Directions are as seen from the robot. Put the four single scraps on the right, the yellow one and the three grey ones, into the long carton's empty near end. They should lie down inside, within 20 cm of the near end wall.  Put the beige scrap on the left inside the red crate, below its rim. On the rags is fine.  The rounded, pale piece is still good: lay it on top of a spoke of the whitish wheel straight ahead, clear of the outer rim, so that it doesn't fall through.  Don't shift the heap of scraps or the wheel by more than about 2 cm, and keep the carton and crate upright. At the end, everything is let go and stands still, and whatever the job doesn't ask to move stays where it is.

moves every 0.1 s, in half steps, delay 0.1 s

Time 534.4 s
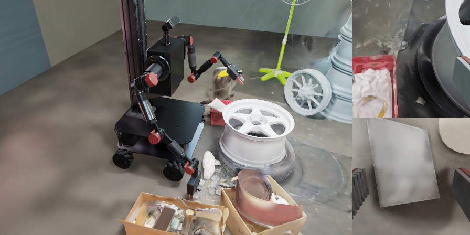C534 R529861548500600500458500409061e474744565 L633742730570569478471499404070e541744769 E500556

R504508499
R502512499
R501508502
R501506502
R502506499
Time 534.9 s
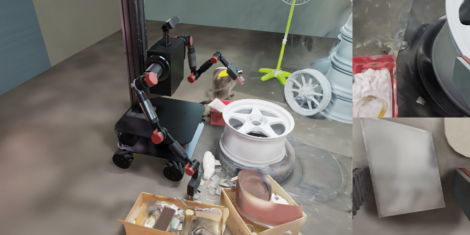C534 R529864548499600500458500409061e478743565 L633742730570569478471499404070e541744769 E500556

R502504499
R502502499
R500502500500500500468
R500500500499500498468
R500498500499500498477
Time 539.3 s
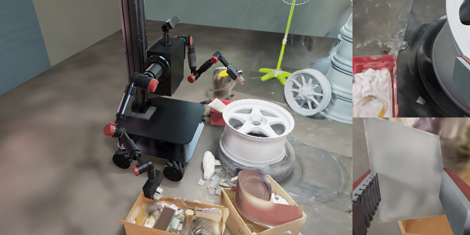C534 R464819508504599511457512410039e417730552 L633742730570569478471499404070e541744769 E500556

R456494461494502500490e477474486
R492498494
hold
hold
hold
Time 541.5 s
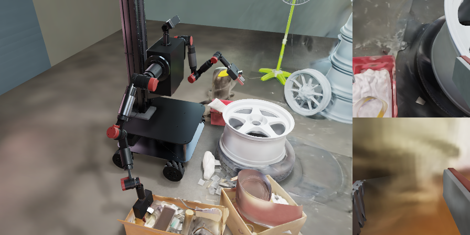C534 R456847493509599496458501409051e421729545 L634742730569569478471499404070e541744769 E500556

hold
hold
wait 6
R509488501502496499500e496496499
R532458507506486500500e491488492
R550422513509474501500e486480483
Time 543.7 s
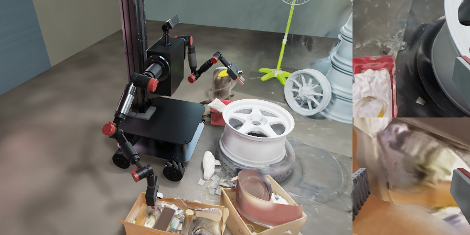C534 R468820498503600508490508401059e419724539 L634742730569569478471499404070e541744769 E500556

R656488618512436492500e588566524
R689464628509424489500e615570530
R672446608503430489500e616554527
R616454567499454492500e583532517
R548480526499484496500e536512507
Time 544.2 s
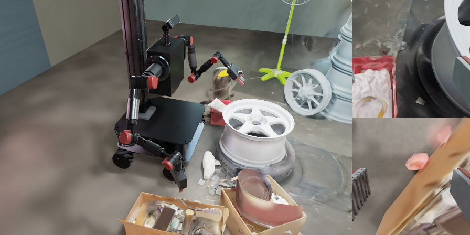C534 R503813523503599515541513410059e439736544 L634742730569569478471499404070e541744769 E500556

R510496505
hold
hold
hold
R506510505e508502504
R523540518e524512517
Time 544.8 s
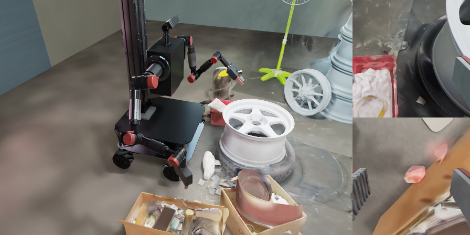C534 R510811527503599515549512413059e445738546 L633742731570569478472499404070e541744769 E500556

R543576543501496502500e548524537
R562604568501492502500e570530553
R574620594496486501500e583530568
R581620615492478502500e592526578
R584608631492468501500e598516584
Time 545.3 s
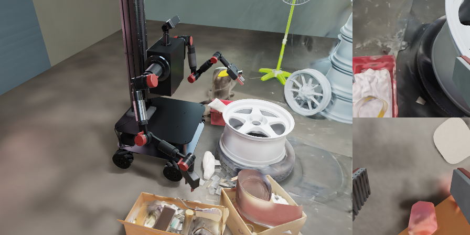C534 R523836543499599513554511417059e459744558 L634742730569569478471499404070e541744769 E500556

R583590635489460499500e596506585
R575568629486458496500e586496579
R568544613487460494500e571490570
R551528587490466495500e555488554
R532512553494480496500e533490531
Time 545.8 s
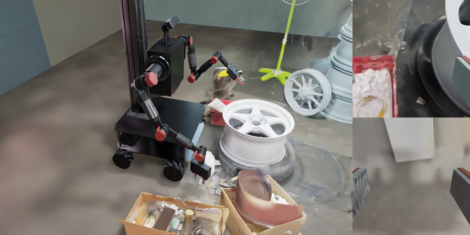C534 R541855574499600502580502440059e480745577 L634742730570569478471499404070e541744769 E500556

R512502519497492499500e512496511
hold
hold
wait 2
R502510499
R501520497
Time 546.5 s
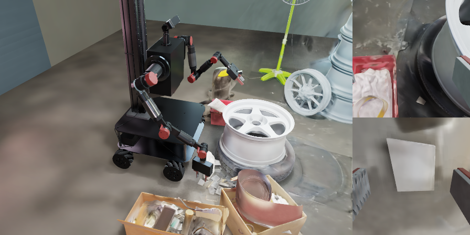C534 R544857578500600500583500445059e485743580 L633742730570569478471499404070e541744769 E500556

R501516497
R502514499
R502516499
R504516499
R504510499
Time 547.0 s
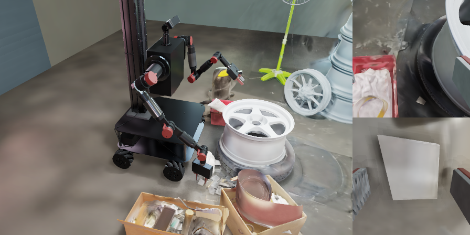C534 R544861578500600499583500445059e489742580 L633742730570569478471499404070e541744769 E500556

R502508499
R500510500
R500508500
R504506499
R502506499
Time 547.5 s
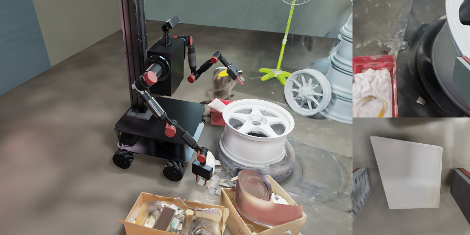C534 R544864578500600499583500445059e494739580 L633742730570569478471499404070e541744769 E500556

R503504501
hold
R500500500502500499464
R502500499502500499464
R500500500500500500473
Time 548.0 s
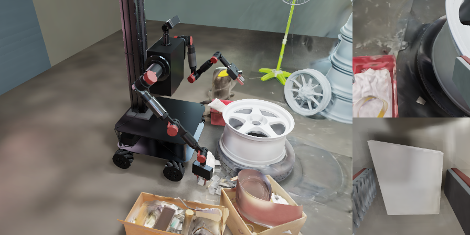C534 R545865578500600500584500445044e497737580 L633742730570569478471499404070e541744769 E500556

R500500500500500500485
R500500500500500500489
R500500500500500500489
R500500500500500500489
R500492500
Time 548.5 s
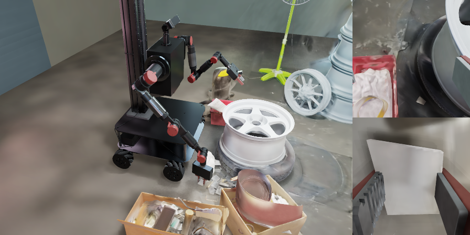C534 R545865578500600500584500445033e496738580 L633742730570569478471499404070e541744769 E500556

R500486500
R496480501
R496474499
R497484499
R496498499
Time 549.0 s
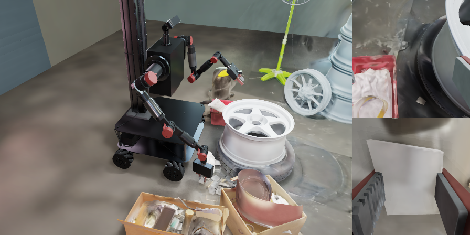C534 R546860578501600500584499446033e489741580 L633742730570569478471499404070e541744769 E500556

hold
hold
R496498495503502501490e497500497
R488492481505510503490e487504485
R471484461506522506490e471510474
R455474439509530508490e457512463
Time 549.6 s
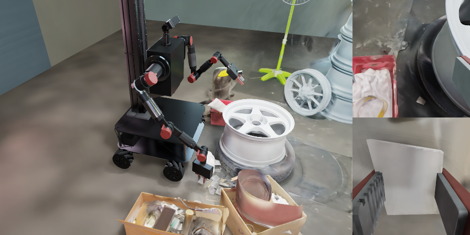C534 R544859575499600502581502441033e486742577 L633742730570569478471499404070e541744769 E500556

R445462421513534508490e445512452
R434448406513538508490e436508445
R431432394511538507490e429504441
R422416388511536507490e424500440
R420402387510532505490e422492441
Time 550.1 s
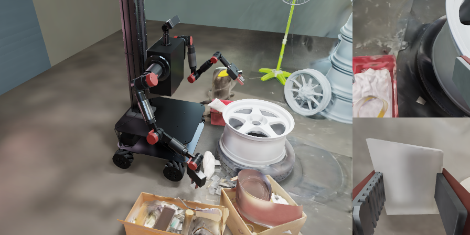C534 R528845552495599514557515419033e470744565 L633742730570569478471499404070e541744769 E500556

R418394394505526503490e421488443
R422392405503520501490e425484448
R426398421501516502490e435480454
R438410438499512503490e448480462
R451430457499506503490e462484472
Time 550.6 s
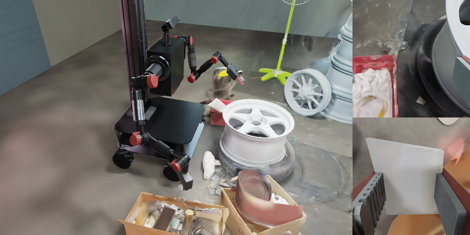C534 R509818528496598519539519410032e453741552 L633742730570569478471499404070e541744769 E500556

R471458476e478490484
R489484491e492496494
R497498499
hold
hold
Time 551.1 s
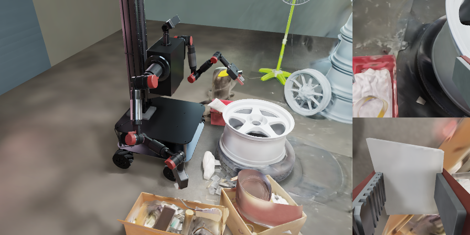C534 R503810523496598519537519409032e446739548 L633742730570569478471499404070e541744769 E500556

hold
R475512489501502502490e482494495
R413538458503506503490e439478480
R345556421501512504490e394456464
R305548396497518505490e379436457
R315526393494518506490e397430459
R375506422491512505490e437448472
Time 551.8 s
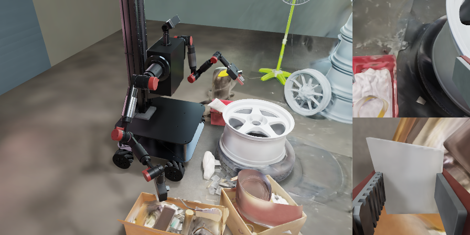C534 R470820507495598520527521406033e429731542 L633742730570569478471499404070e541744769 E500556

R449498466494504502490e474476490
R490500495
R500500500
hold
hold
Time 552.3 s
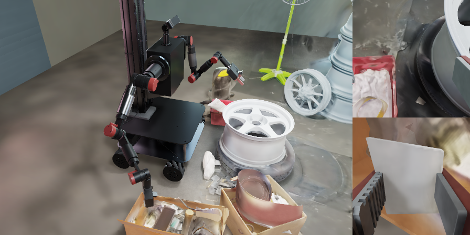C534 R458820500494598517523518404033e421725539 L634742730569569478471499404070e541744769 E500556

hold
R502508499499504498490e503502501
R506528498498510494490e501504504
R509554495495520491490e501508508
R507570489490528489490e500510513
R501576483486532488490e499512515
R489576478484534490490e499512515
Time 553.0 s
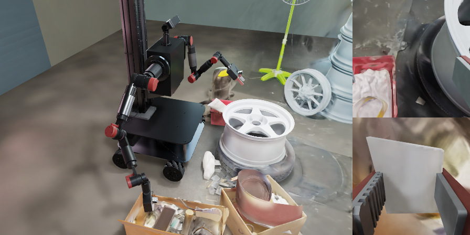C534 R460832497504599511508510401033e421726541 L634742730569569478471499404070e541744769 E500556

R479566480485534492490e501510515
R477550480488528495490e499508511
R483530487493516498490e502504506
R492510494496506499490e499502504
hold
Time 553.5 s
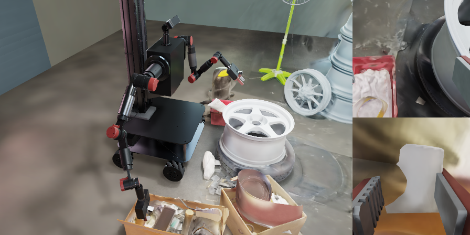C534 R455846493510600499486500401033e421728543 L634742730569569478471499404070e541744769 E500556

hold
hold
hold
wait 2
R500500500500500500520
R500500500500500500521
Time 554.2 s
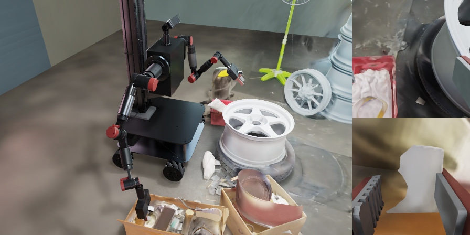C534 R456846493510599498486500401036e421728544 L634742730569569478471499404070e541744769 E500556

R500500500500500500514
hold
hold
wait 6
R507492502502500499500e501498497
R523474505506504500500e500494494
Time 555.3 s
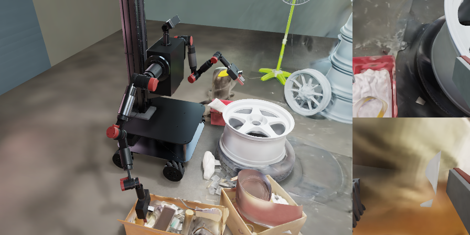C534 R456846493510599498486500401053e421728543 L634742730569569478471499404070e541744769 E500556

R537452511511510501500e498490488
R542434514513512502500e494484483
R538422515514512506500e496482480
R530418514512512511500e496482480
R519424513508512512500e496482482
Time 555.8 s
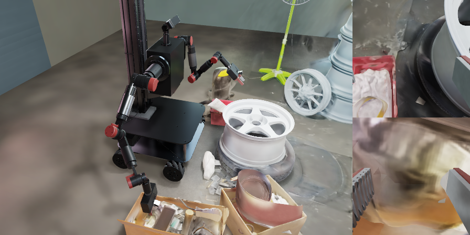C534 R465831497508599508475510404053e420726540 L634742730569569478471499404070e541744769 E500556

R507438510506510511500e496486487
R502460508502506508500e498492492
R501484502e499496496
hold
hold
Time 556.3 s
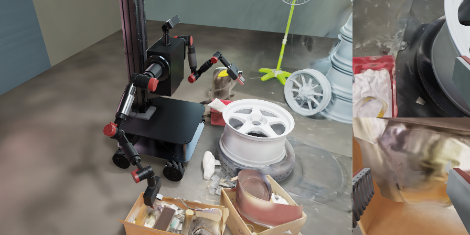C534 R468819498502599511468511406053e420724538 L634742730569569478471499404070e541744769 E500556

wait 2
R522502516503502501500e512512505
R580504554506504500500e545540517
R647494589508506498500e583564530
R681476599504508499500e610568536
R670460584499508498500e614554533
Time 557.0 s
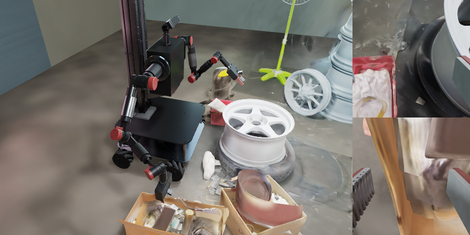C534 R487818511502599515463514408053e430731541 L634742730569569478471499404070e541744769 E500556

R618464552e581532522
R549484520e537512509
R508496504
hold
hold
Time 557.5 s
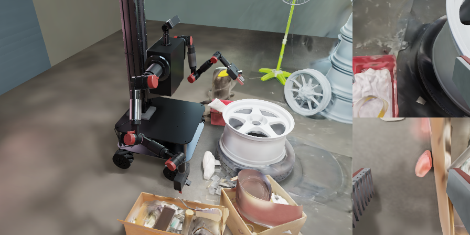C534 R509813520503599514462514409053e446738546 L633742731570569478472499404070e541744769 E500556

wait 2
R506506505500504500500e508502504
R524526517503512501500e523510512
R549548537505522503500e549516522
R573564559506530505500e569520533
R591576582507534508500e589520543
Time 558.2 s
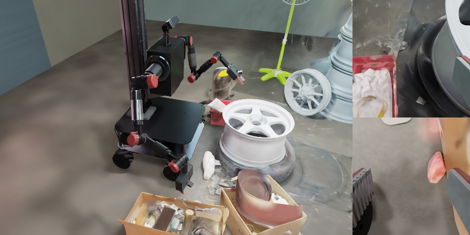C534 R514820526503599516450515415053e453740549 L634742730569569478471499404070e541744769 E500556

R608578602507534508500e606514550
R620572619503532510500e617504557
R622560633499528511500e623494563
R621544635494522508500e623480568
R614528632489516506500e617470570
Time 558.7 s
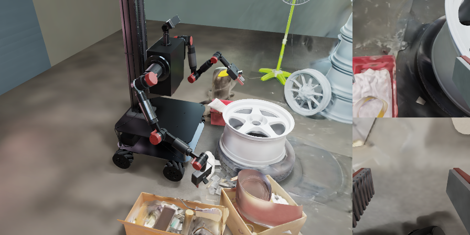C534 R542839555499598518425511435053e480741563 L634742730569569478471499404070e541744769 E500556

R602512623487512504500e608460568
R591500605484508501500e596454564
R578490584482504497500e577454557
R561486565484500495500e558460549
R543486543488500495500e541468537
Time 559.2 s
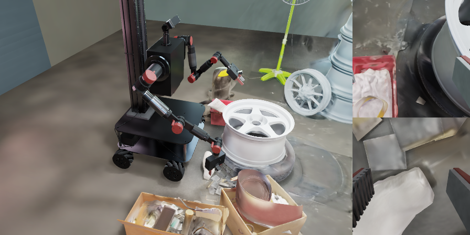C534 R566842582498600504418501442053e505731579 L634742730569569478471499404070e541744769 E500556

R525490526493500498500e523480520
R510494512e509492508
hold
hold
hold
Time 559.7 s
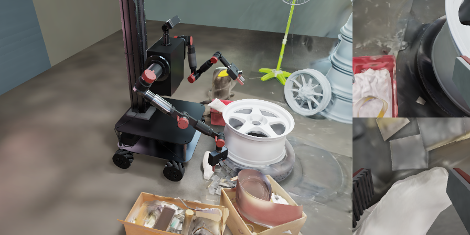C534 R571840587500600500419500442053e511727584 L634742730569569478471499404070e541744769 E500556

hold
R500512500500500500510
R500524500500500500510
R502522499499502498505e527482504
R501526502e518500505 Le513512496
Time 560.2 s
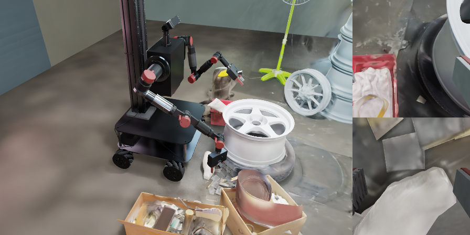C534 R569843586499600499418499443063e514725584 L633742731569569479472499404070e542744769 E500556

R501526504
R503518501
R498518501
R498524501 L501494502
R501518502 L500494500
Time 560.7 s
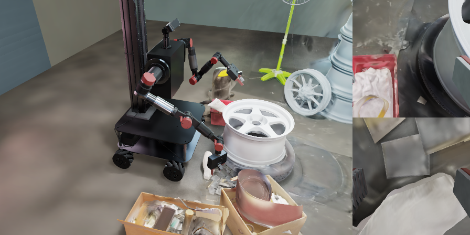C534 R570848587500600500418500443063e516727584 L634743731569569479472499404070e545748768 E500556

R500518500 L500494500
R498524501502502499500 L500492500
R499518503e492526502 L500494500
R500518500e493526504 L500494500
R500526500 L500494500
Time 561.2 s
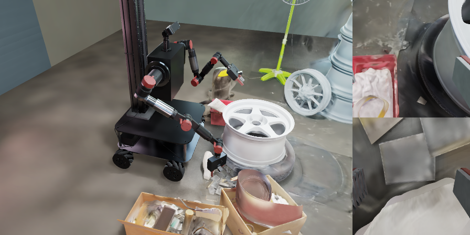C534 R570853587501600500417501444063e515732584 L634743731570569479472499404070e549750766 E500556

R500520500 L500494500
R498518501 L500494500
R499520503 L500494500
R499518503 L500494500
R500518500 L500494500
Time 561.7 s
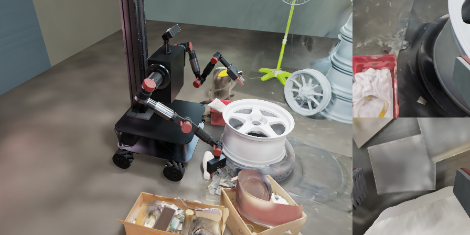C534 R569858587500600500417501444063e515737585 L634743731570569479472499404070e553753765 E500556

R500518500500502500500 L498492501
R501520502 L500494500
R501512502 L500494500
R500512500 L500496500
R500512500 L500494500
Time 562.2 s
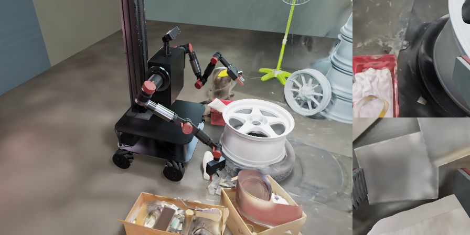C534 R569862587501600500417501445063e516740585 L634743731570569479472499404070e556754764 E500556

R500512500 L500494500
R500508500 L500494500
R501508502 L498496501
R501506502
R500504500
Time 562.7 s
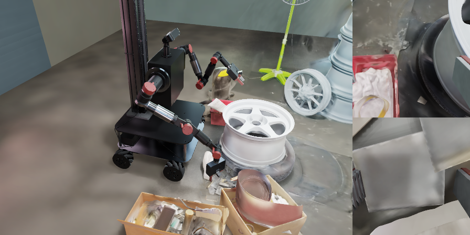C534 R569865587501600500417501445063e516742585 L634742731570569479472499404070e558755763 E500556

R500502500500500500469
R500502500500500500469
R500500500500500500478
R502500499500500500487
R500502500500500500487
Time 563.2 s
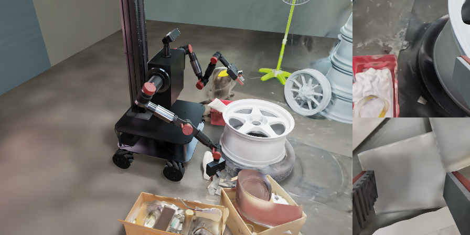C534 R569865587501600500417501445046e516742585 L634742731570569479472499404070e559755763 E500556

R500502500500500500487
R500494500
R500486500
R500476500
R500472500e433574473 Le506502498
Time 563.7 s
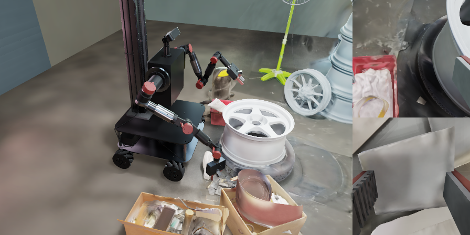C534 R569863587501600500417501445045e515742585 L634741731570568478472499404070e558754763 E500556

R500482500e433584473 Le513508496
R483498499e460550486 L502506499
R494500500 L502504499
hold
hold
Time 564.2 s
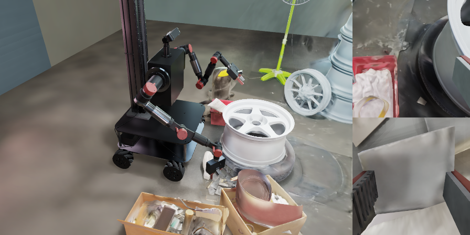C534 R568860588500600500417500444045e507750582 L634742731570568479472499404070e558754763 E500556

hold
R499500496e501500497
R497496490503500501490e495504491
R492492482505502503490e489508478
R488486470509502501490e477516467
R482480455511502501490e466522458
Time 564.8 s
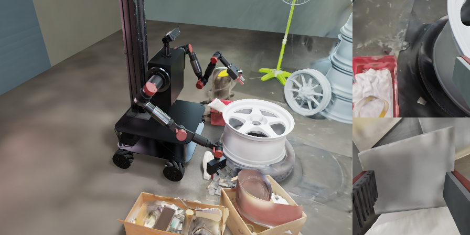C534 R569858585501600503416502445045e505751579 L634742731570568479472499404070e558754763 E500556

R473472441509504503490e459522452
R467464431509502501490e453522446
R464454419510500499490e443522440
R451446406508498499490e436518438
R443436401506496498490e431514436
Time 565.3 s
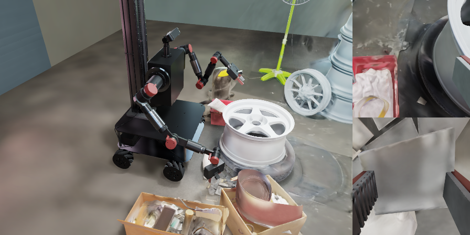C534 R561848568500599512417507445045e493756565 L634742731570568479472499404070e558754763 E500556

R434430397501494497490e425510436
R425422396497492497490e423504436
R418418400495488497490e422498441
R413416406494486500490e425492444
R412416415492486501490e429488447
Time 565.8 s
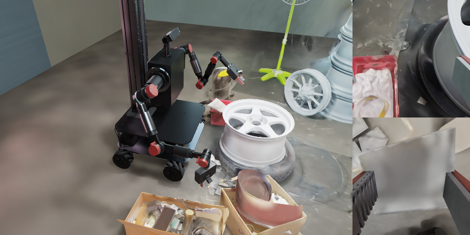C534 R543827542502599512422508438045e474757549 L634742731570568479472499404070e558754763 E500556

R414418427490484501490e432484452
R418424440488484502490e439482461
R428434452489486504490e449482466
R440448463491488505490e460484473
R456462474492490502490e471488482
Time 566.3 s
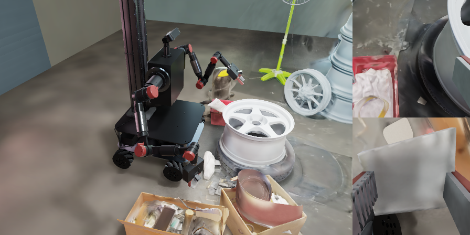C534 R523808525499600502431501427045e459754539 L634742731570568479472499404070e558754763 E500556

R473478488496494501490e480494490
R489492497e492498496
hold
hold
hold
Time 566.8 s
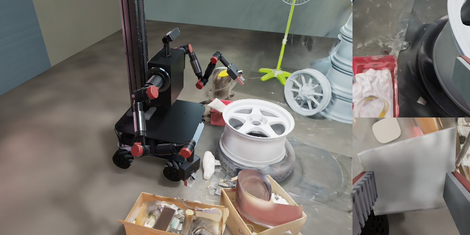C534 R518803523498600500434499425045e454752537 L634742731570568479472499404070e558754763 E500556

hold
R493508498e492502501
R470522491504498501490e470502503
R440538482507498502490e441500506
R411550472509498501490e416494508
R391554461509498501490e400486509
R373550450504498501490e392474509
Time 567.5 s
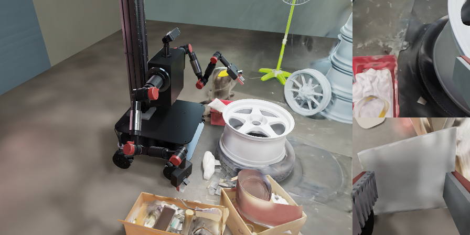C534 R503812519497600505436502423045e441751538 L634742731570568479472499404070e558754764 E500556

R364538441500496500490e390464510
R362526435499496503490e399454507
R372512434494498502490e413450503
R392500438492498502490e427450502
R417496451492496502490e449460499
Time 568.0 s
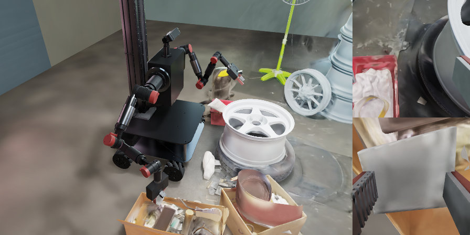C534 R470819503496600504439501421045e416741540 L634742731570568479472499404070e558754763 E500556

R450494470e471476501
R480498490e489490499
R497500497
hold
hold
